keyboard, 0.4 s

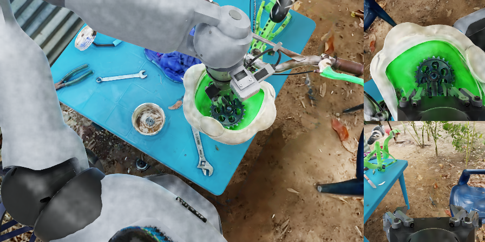R 483 722 -143, 20 58 79, 97 2 -26, 90. L 113 758 242, 15 99 -8, -86 9 -51, 32. Camera 1036, 0 97 25, 100 0 0

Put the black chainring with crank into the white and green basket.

L> d3 r28 w4
